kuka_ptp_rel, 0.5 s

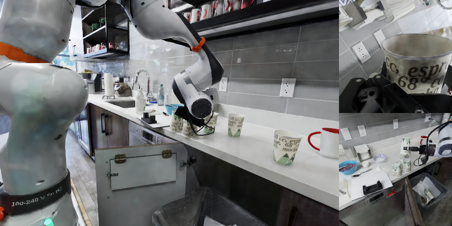R joints 33 16 -37 -132 130 104 -121, 662 141 210, 70 72 1, -65 62 45, 75. Camera 4 -441 297, 63 75 -21, 77 -64 3

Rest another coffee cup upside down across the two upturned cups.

PTP_REL {A1 3.33, A2 2.92, A3 1.35, A4 -1.47, A5 5.56, A6 -1.67, A7 -18.70}
GRIP(74.3)
